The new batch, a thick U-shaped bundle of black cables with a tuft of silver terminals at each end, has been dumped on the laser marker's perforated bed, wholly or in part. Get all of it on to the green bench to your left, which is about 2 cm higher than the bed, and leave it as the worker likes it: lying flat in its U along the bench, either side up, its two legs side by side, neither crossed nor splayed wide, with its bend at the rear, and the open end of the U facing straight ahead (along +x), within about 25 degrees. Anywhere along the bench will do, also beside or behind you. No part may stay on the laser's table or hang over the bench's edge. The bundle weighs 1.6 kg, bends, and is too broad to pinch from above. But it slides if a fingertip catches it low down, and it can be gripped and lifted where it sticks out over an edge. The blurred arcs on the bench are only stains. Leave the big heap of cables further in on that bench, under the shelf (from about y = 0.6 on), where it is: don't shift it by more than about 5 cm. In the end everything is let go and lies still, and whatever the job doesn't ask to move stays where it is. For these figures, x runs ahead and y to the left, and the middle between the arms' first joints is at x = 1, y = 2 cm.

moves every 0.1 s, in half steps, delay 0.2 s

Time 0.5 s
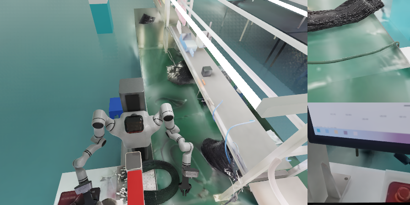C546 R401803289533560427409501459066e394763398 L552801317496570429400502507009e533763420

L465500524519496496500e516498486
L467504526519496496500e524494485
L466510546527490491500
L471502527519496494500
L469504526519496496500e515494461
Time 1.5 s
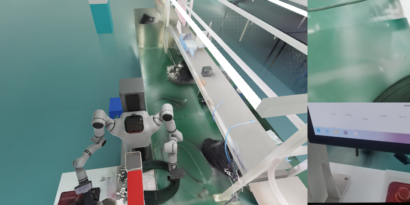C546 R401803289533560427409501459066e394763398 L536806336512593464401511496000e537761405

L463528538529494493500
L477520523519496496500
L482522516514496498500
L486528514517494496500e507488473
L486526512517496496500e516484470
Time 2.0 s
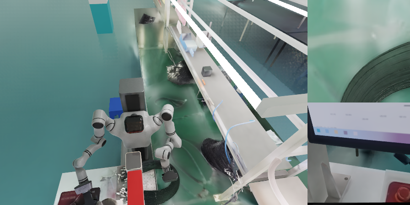C546 R401803289533560427409501459066e394763398 L527812345518598488402517491000e533759394

L495518505510498497500
L495516505508498499500
L493514505506498499500
L494514501e522488486
L496514502e530486487
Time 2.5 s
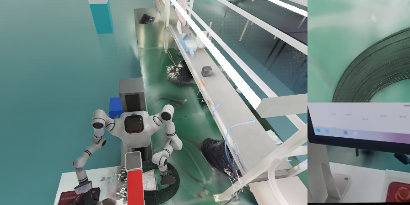C546 R401803289533560427409501459066e394763398 L525818348520598500403520490000e534757390

L504512500502500498500
L502512502
L498508502
Le518488488
Le518488486
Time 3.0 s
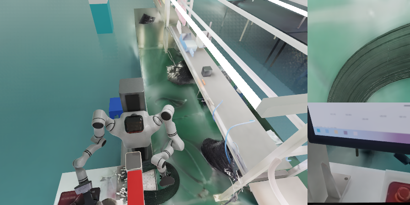C546 R401803289533560427409501459066e394763398 L524821349521598501403521489000e537755388

L506498497
L502498498
hold
hold
hold
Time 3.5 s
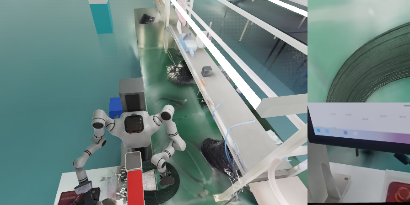C546 R401803289533560427409501459066e394763398 L524821349521598501403521489000e539754387

L502506500502500500500
L502512498
L502512498502500500500
L500512498e522484485
L498514500e524482485
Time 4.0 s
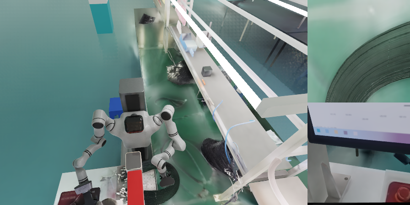C546 R401803289533560427409501459066e394763398 L524823349521598503403521489000e539754387

L504510497
L504510498
L502514500
L502514500
L502514502e511490493
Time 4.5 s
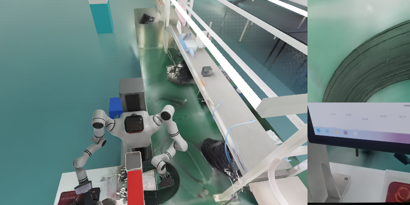C546 R401803289533560427409501459066e394763398 L524826349520598503403521489000e542752385

L500514502e513490491
L502510498
L502508498
L500510498
L500510500
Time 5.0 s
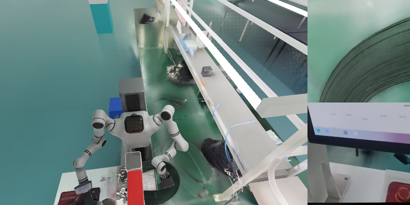C546 R401803289533560427409501459066e394763398 L524829349521598503403521489000e544751385

L500500500
hold
L500500500
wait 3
L512492501500500498500
L524486503498500496500
L538490505501500494500
L544498505501500494500
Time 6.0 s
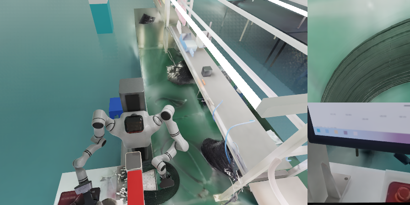C546 R401803289533560427409501459066e394763398 L525828349521598502403521490000e544751385

L550500506501498494500
L552500504501498494500
L560500503501498492500
L570500502501498492500
L590498505501494488500
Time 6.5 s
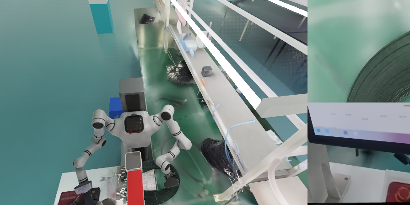C546 R401803289533560427409501459066e394763398 L535827350525597502404525490000e549749387

L602498508504490486500
L577498509503492488500
L579498515503488490500
L600498520503484490500
L596496522503484488500
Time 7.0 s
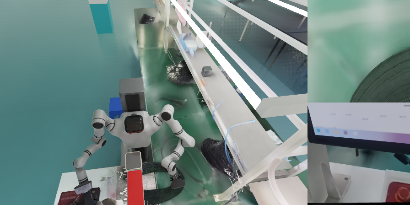C546 R401803289533560427409501459066e394763398 L546828348525597502404525489000e555747390

L500500500500500500500
L500500500500500500500
L507504505
L506502503
L504500502
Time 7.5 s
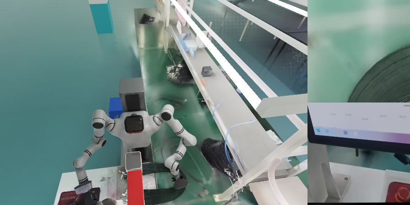C546 R401803289533560427409501459066e394763398 L548827348523597502404523486000e558746391

L504500502
L504500502
L496500503502506504500
L488502503503512508500
L486504502502506514500
L488504501498498516500
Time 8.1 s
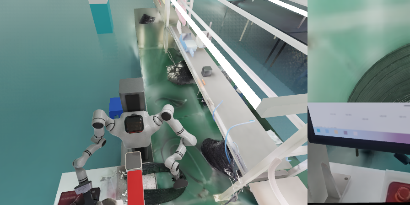C546 R401803289533560427409501459066e394763398 L548827348522597502403522489000e558746391

L500504504499494512500
L503504504499494510500
L514502502499494506500
L524500505500494502500
L530498506
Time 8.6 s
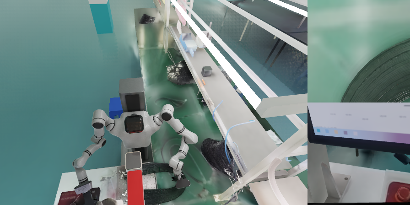C546 R401803289533560427409501459066e394763398 L546828348512599502401512488000e561745394

L541498507
L551500508
L559500511503494494500
L567500514503488492500
L572500519503486492500
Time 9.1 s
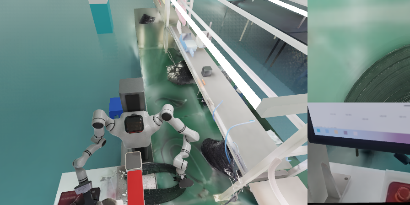C546 R401803289533560427409501459066e394763398 L549828348507600501401507487000e563744397

L570500520503488492500
L574500521503488492500
L562500518503490490500
L556502519503488490500
L556502519503488492500
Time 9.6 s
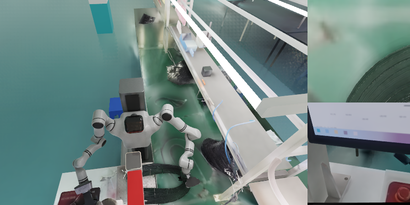C546 R401803289533560427409501459066e394763398 L558828349507600501402507479000e566742400

L560500521503488490500
L560500521503492488500
L562500523504492486500
L561502525505490489500
L553502525505490491500
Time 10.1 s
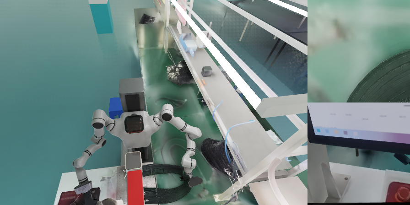C546 R401803289533560427409501459066e394763398 L561828350506600501404506474000e567741401

L546502524505490493500
L544502523505492493500
L540502523505494493500
L536502522505494493500
L532502520505496493500
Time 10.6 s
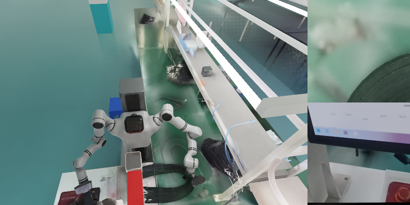C546 R401803289533560427409501459066e394763398 L566828351507600501405507469000e568740402

L532502520505496493500
L532502520505496493500
L530502520505496493500
L530502520505496493500
L532502520505498493500
L532502520505498493500
L542502523505492493500
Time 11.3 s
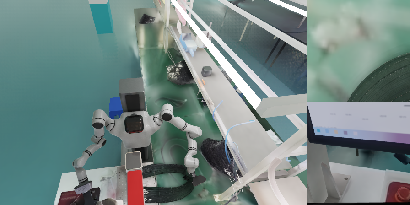C546 R401803289533560427409501459066e394763398 L567828351507600501406507468000e568740403

L551500526505488493500
L564500536505480493500
L571500543505474491500
L576502553507468491500
L579502564507464491500
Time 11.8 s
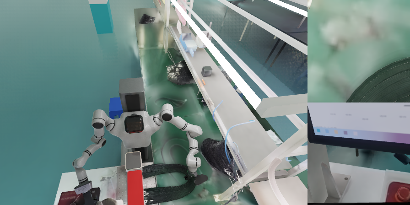C546 R401803289533560427409501459066e394763398 L569827352505600501408505461000e569740404

L578502574509462489500
L500500500500500500500
L500500500500500500500
L493498493
L503498504
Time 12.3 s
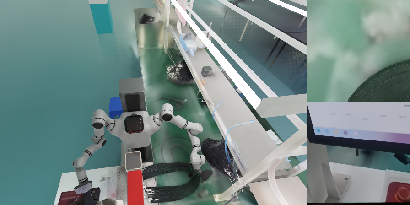C546 R401803289533560427409501459066e394763398 L575827356505600502416506447000e571739408

hold
hold
hold
L496500498500502502500
L490500497
L488500497498502504500
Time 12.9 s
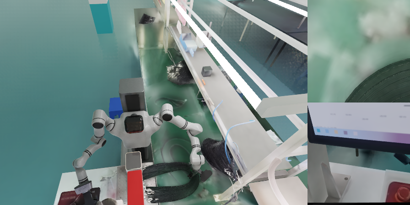C546 R401803289533560427409501459066e394763398 L575827356505600502416505445000e570740408

L485500494
L484502496
L483502494
L485502494
L483504494
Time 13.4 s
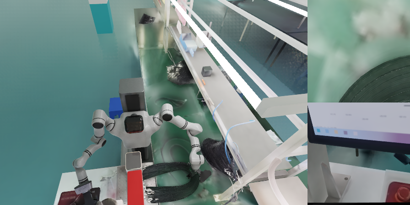C546 R401803289533560427409501459066e394763398 L573827355503600501416503446000e570740408

L485504494
L489504495
L493506495
L495508495
L497506496
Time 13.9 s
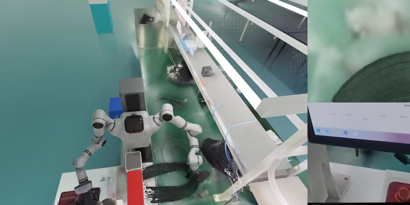C546 R401803289533560427409501459066e394763398 L570828355503600501416503446000e569741407

L497506496
L497506496
L496506498
L496506498
L496508498
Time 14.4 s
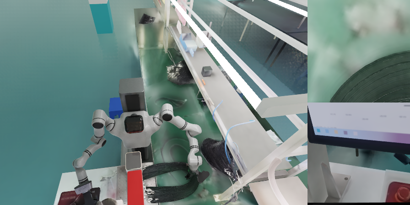C546 R401803289533560427409501459066e394763398 L570829355503600501416503446000e569741407

L496508498
L500500500
hold
L500498500
hold
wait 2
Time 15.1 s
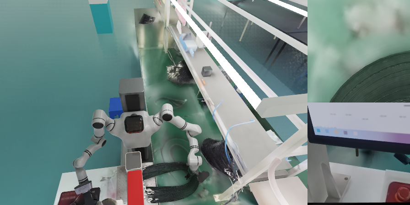C546 R401803289533560427409501459066e394763398 L570829355503600501416503446000e568742407

hold
L504500500500488500500
L512498503502478500500
L523500511502474500500
L529500512500474500500
L541500525500472498500
L554500537500472498500
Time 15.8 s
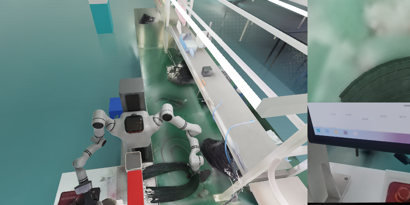C546 R401803289533560427409501459066e394763398 L572829356502600502425503434000e569742408

L564502556503470494500
L564504570505468493500
L551504579507470495500
L544506584509470495500
L536506587509470495500
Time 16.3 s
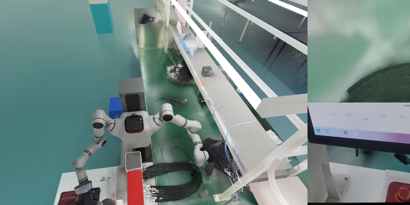C546 R401803289533560427409501459066e394763398 L579828362499600498443498418000e570741415

L533506593511470493500
L500500500500500500500
L500500500500500500500
L497490492496494498500
L501492494
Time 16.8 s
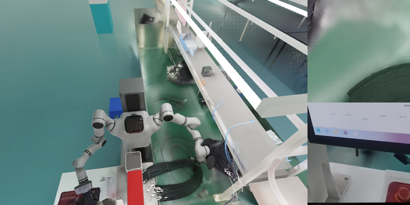C546 R401803289533560427409501459066e394763398 L581828369499600499454498411000e570741422

L499496492
L501498492
hold
hold
L491500493506496499500
